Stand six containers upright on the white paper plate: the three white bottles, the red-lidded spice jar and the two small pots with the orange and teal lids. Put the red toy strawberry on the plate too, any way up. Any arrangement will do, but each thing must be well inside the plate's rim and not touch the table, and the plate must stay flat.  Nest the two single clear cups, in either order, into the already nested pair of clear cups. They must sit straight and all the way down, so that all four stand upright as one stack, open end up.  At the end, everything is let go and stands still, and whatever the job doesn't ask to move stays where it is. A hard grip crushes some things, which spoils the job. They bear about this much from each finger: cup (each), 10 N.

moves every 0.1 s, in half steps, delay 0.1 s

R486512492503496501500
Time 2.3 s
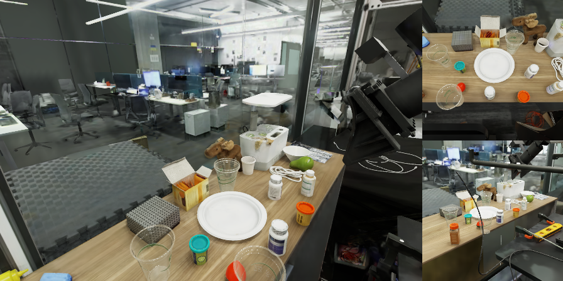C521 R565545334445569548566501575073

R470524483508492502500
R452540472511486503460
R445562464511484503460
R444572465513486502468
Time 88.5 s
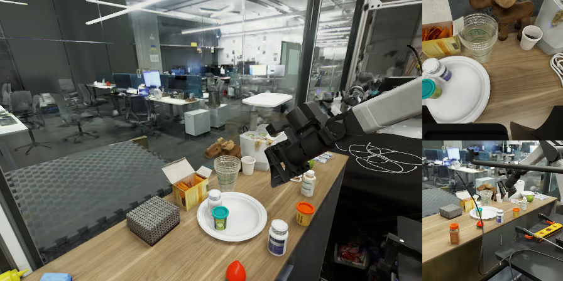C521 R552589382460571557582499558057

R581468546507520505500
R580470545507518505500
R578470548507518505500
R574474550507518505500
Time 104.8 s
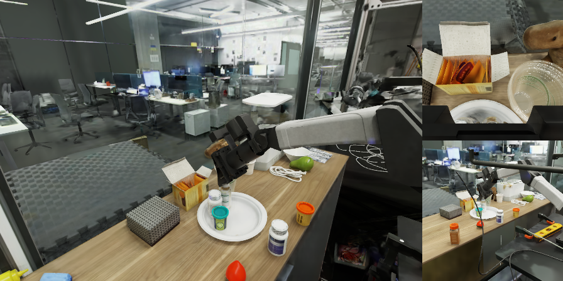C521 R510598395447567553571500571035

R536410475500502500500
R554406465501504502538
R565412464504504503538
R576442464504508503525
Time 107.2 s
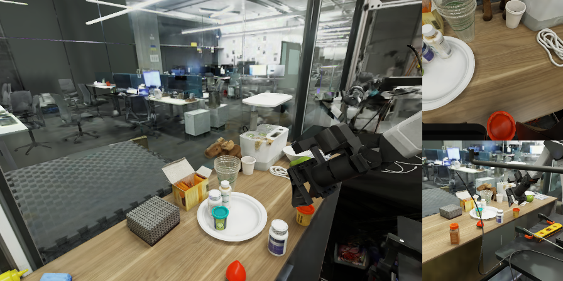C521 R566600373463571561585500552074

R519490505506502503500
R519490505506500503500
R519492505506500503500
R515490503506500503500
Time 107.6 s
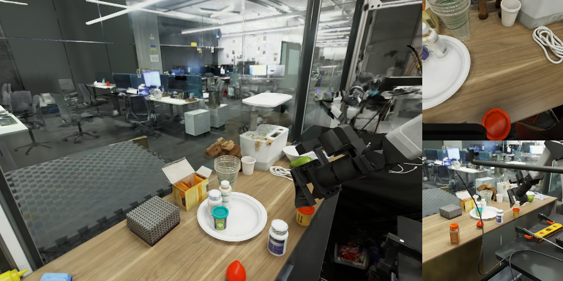C521 R569601373464570561586500551074

R510488501506498503500
R504486503506498503500
R504484503506498503500
R504486503506498503500
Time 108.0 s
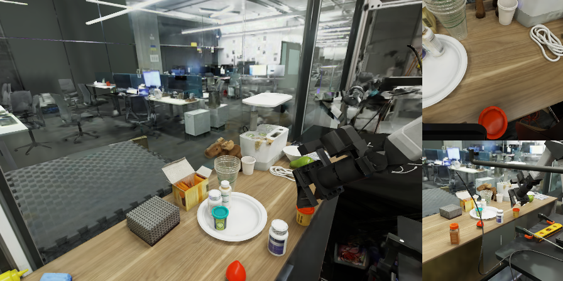C521 R570601373465570562587500550074

R504486503506498503500
R502488503506498503500
R502492503
hold
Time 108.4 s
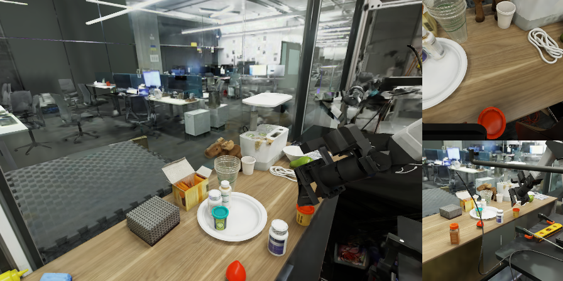C521 R570600374464568564587500549074

hold
R498502497
R498502497
hold
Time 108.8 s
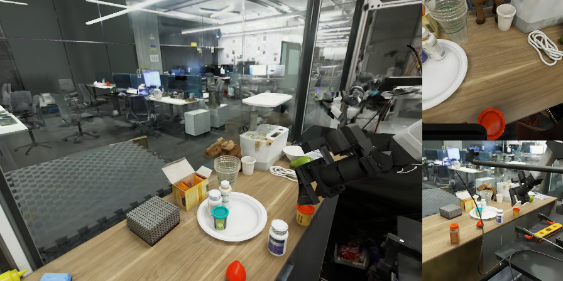C521 R570599374463568564586500550074

hold
R498512501
R496524505
R495536507
R494548506496498497500
R497560502494498497500
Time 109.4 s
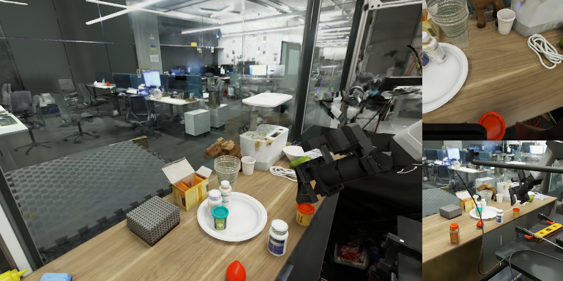C521 R570599375462565566586500551074

R499562498493498495500
R500552500494500497500
R500546500
R500546500
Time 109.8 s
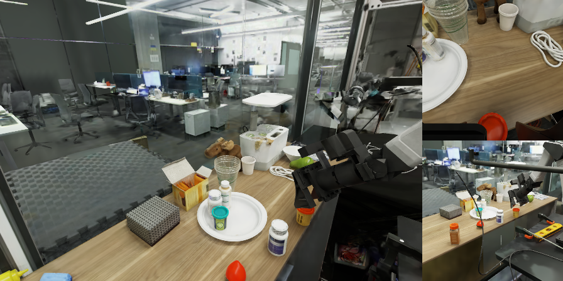C521 R569603376462566565586500551074

R500550500494500497500
R502554499494500497500
R503548496494500497500
R503540496494500497500
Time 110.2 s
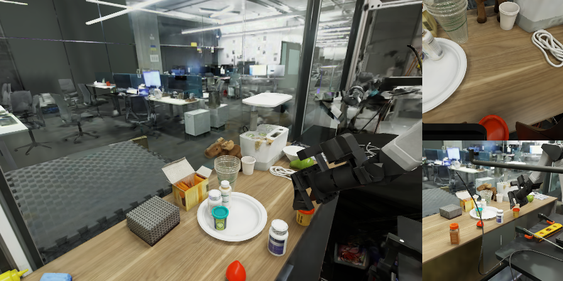C521 R569605376461566565586500551074

R504534495494502497500
R504534495494502497500
R506536494493502495500
R506536494493502495500
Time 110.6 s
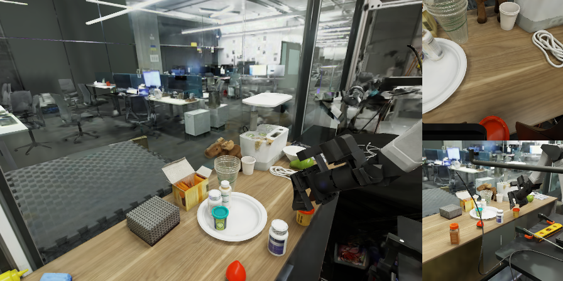C521 R568606377461565565586500552074

R506532494493502495500
R503518498
hold
R499496503
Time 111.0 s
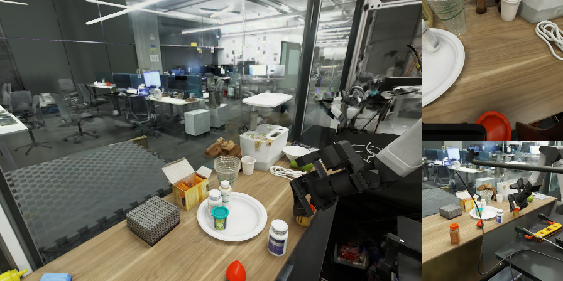C521 R569610375462568563586500552074

R499496503
R499496503
R499496503
R499496503
R499496503
R499496503
R499496503
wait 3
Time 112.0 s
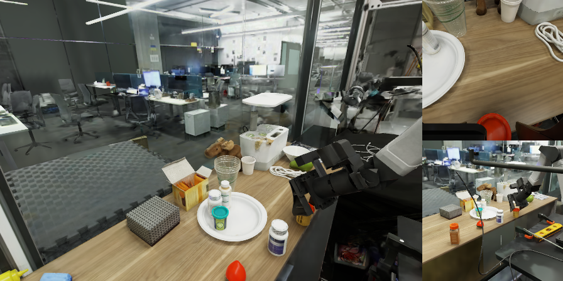C521 R569610376462568563586500552074

hold
hold
hold
hold
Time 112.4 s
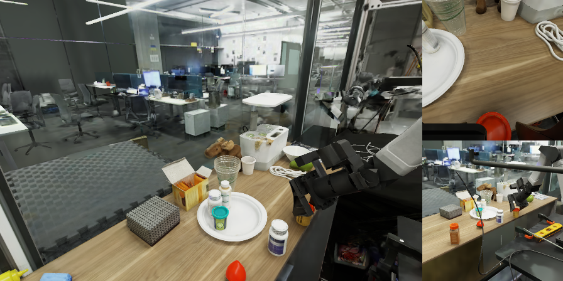C521 R569610376463568563586500551074

R500498500501500502460
R498500501501500502460
R500498500501500502460
R498500501501500502460
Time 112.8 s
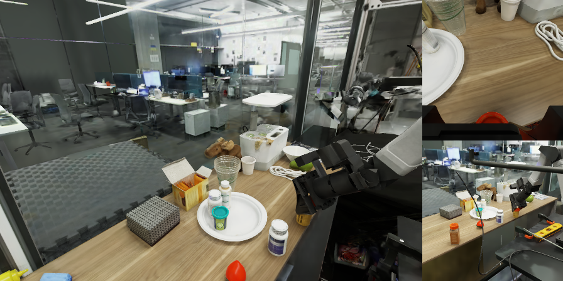C521 R569610376463568563586500551047

R498498501501500502460
R498498501501500502460
R498480497
R500462491
R486440492501496502490
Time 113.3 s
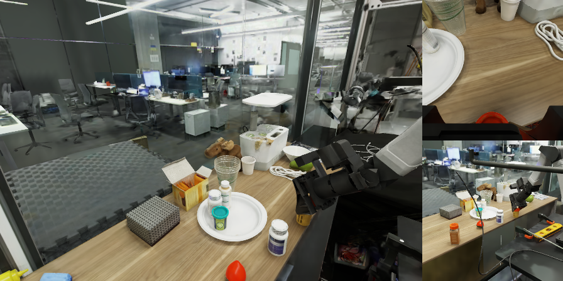C521 R569610376463568563586500551047

R474418494503494501490
R449414508504492503490
R428420520506490503490
R414438518504488503490
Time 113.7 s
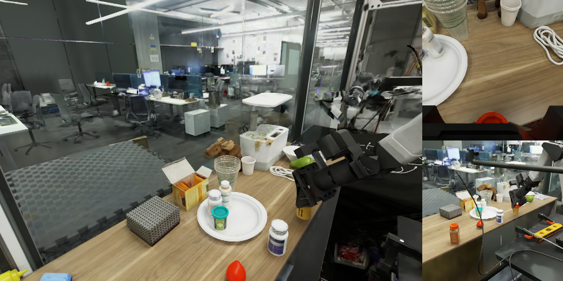C521 R567602377462569562585500552047

R414460514501488502490
R420484513496488497490
R428508511493490495490
R430520507491490491490
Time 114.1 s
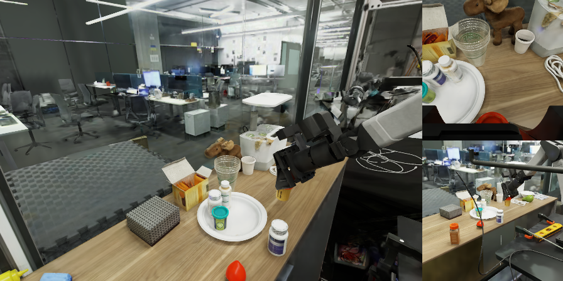C521 R552592383456564563582500557047

R428518506492490493490
R425510510494488494490
R424506513495488496490
R447506504497492495490
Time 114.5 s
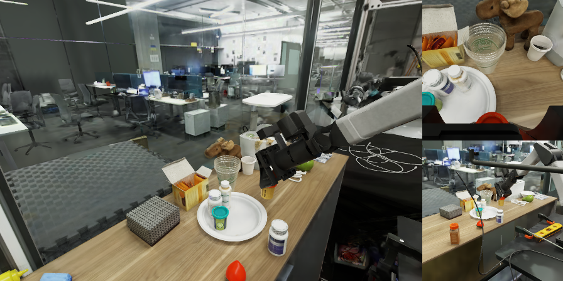C521 R541593386454566559579500561047

R454510500495492496490
R459514496494492494490
R454516500495492496490
R460514497497492495490
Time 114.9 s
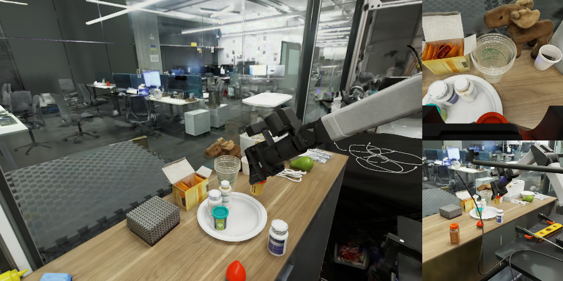C521 R534592389452566558578500563047

R464514493497492495490
R468512493497492495490
R469512494498492497490
R472512495498494497490
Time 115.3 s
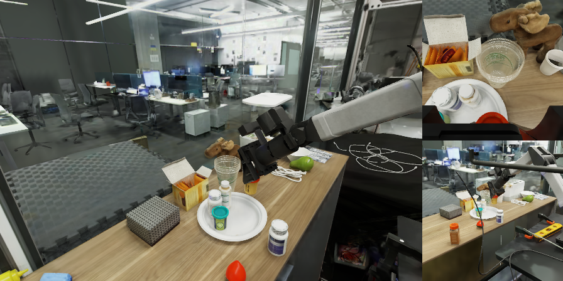C521 R530592391451566557577500564047

R471514493498494497490
R471514493497492495490
R474512490498492497490
R480512488498494497490
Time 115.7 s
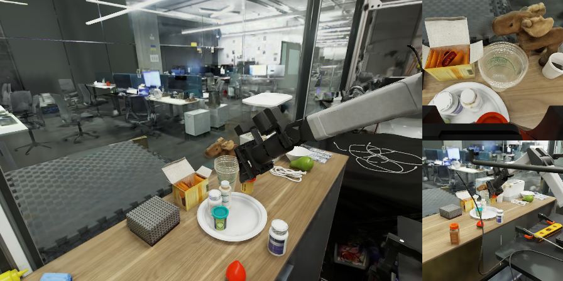C521 R528592392451566557576500565047

R486514487498494497490
R486512487498494497490
R485512490498494497490
R485512490498494497490
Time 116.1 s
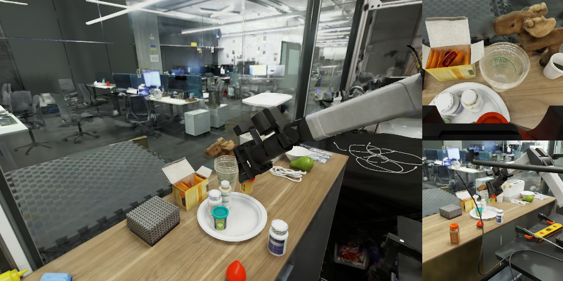C521 R527592392451566557576500565047

R488510491
R492508491
R497504495
hold
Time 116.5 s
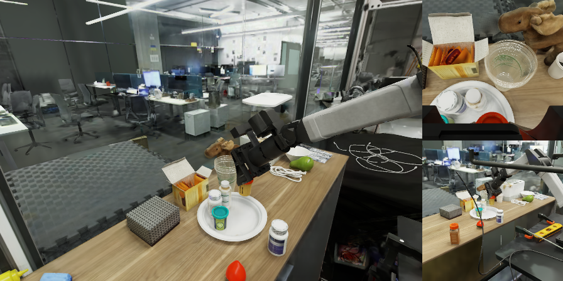C521 R525594390451568555575500566047

hold
hold
hold
R498510505
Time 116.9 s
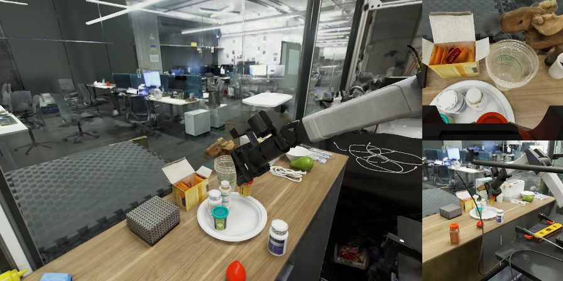C521 R525594390451568555574499567047

R497520506
R496540509
R495548512
R493536516
R489526518506500506490
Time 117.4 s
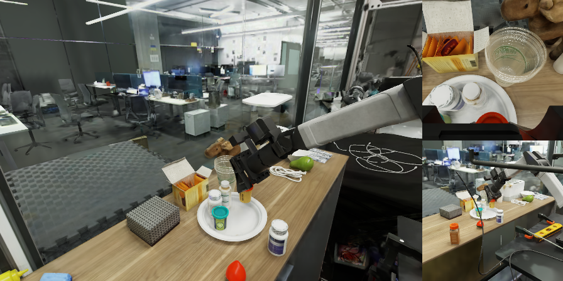C521 R526601390453571553574499567047

R486510519508500509490
R483504523510500510490
R485502522510502510490
R487504519508500509490
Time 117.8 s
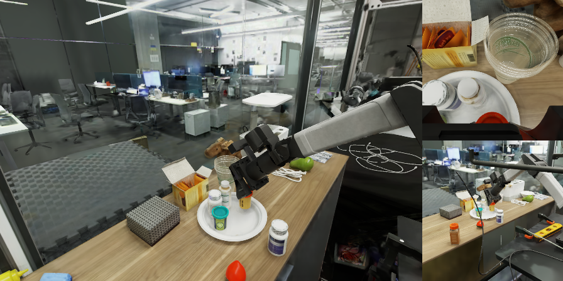C521 R525606390453571552574499567047

R489504518507502508490
R489506518507502508490
R488506516507502508490
R489502518507502508490
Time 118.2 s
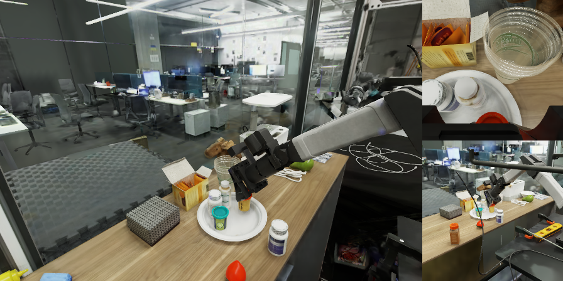C521 R525609391453571553574499567047

R488494516507502508490
R490494515507502508490
R492492514507502508490
R492492514507502508490
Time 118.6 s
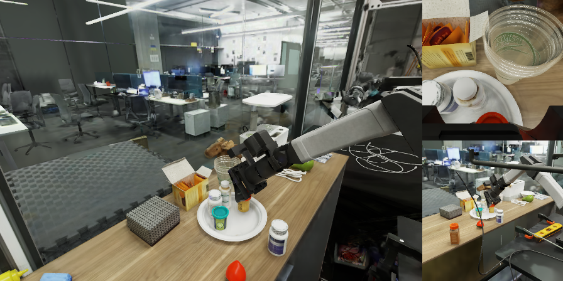C521 R525610391453571553574499567047

R493492513506502506490
R493492513506502506490
R494494510506502506490
R498496508
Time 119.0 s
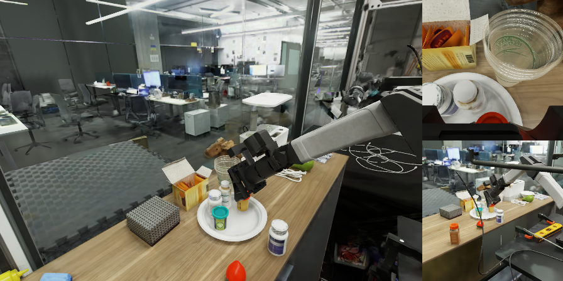C521 R524609392452569554574499567047

R500498504
R503504498
R506508494
R508510493
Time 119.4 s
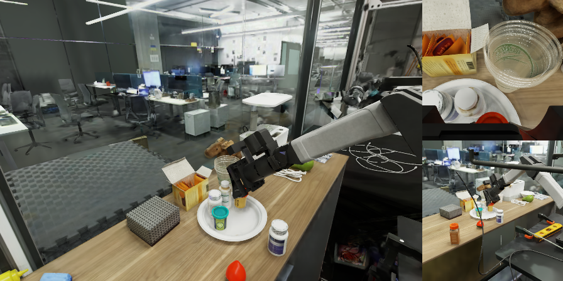C521 R523608393450566556574499567047

R508510493
R506508494
R503502496
R503502496
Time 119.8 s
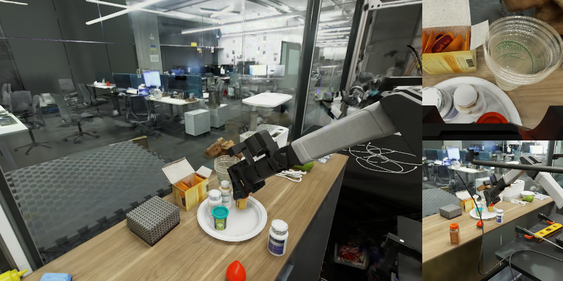C521 R523609393450567556574499567047

R503502496
hold
hold
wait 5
R500496500499498498514
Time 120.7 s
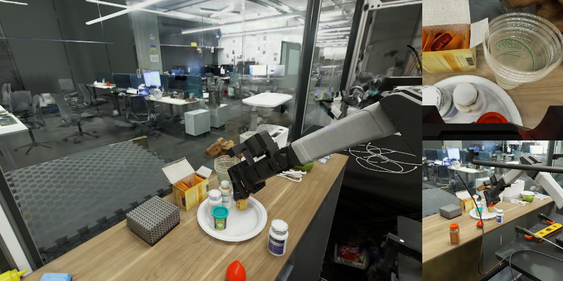C521 R523609392451567555574499567047

R500496500499500498511
R500496500499500498511
hold
hold
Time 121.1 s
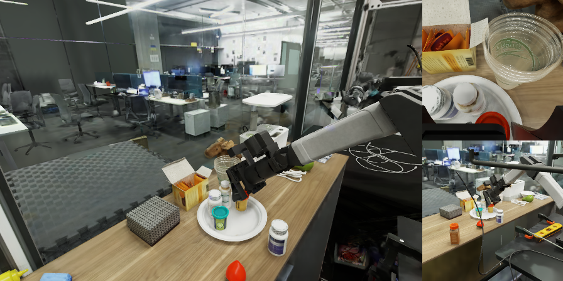C521 R523609392451567555574499567058

hold
R502474499
R503452496
R506424494
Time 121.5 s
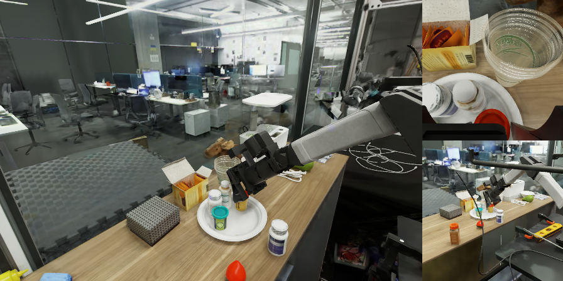C521 R524610392452569554574499567058

R507394492505500504500
R513374481508498507509
R517370470509498509509
R532404447506496506505
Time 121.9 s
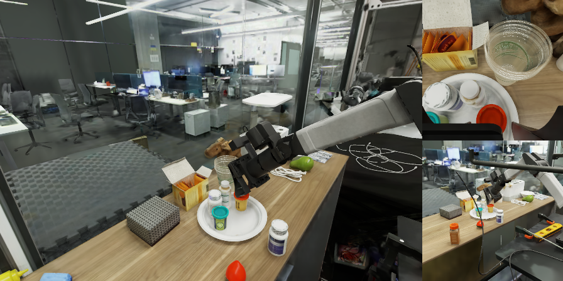C521 R526600390452569554574499567065

R541446429
R545480417499494498500
R540488416500492500500
R529476422505492504500
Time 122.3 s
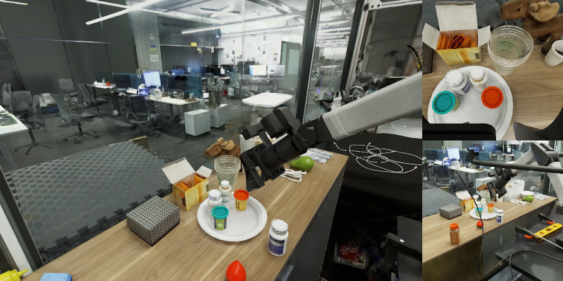C521 R534592379453571552574499567066

R524456429509492509500
R518444435514490513500
R517442436514490513500
R516448434511490512500
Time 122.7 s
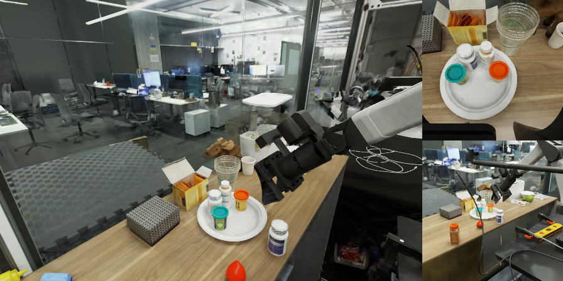C521 R542591366453573550572499570066

R515454429510488510500
R517462424509488509500
R516466427507488508500
R507472448507490508500
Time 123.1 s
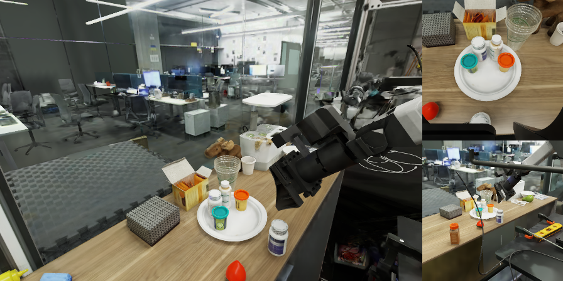C521 R546586354449571548569499573066

R498496467507492508500
R492518477506494506500
R490532478503494505500
R484528488505496504500
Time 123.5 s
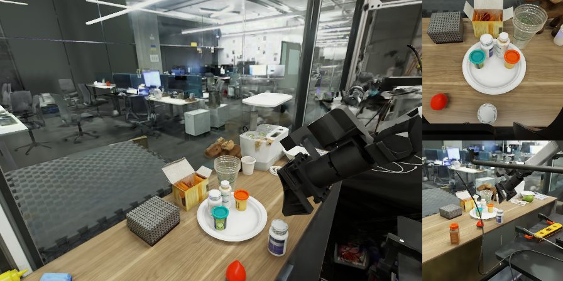C521 R547586348447570548566499575066

R480524502506496506500
R481526506506498506500
R484532504
R488532502
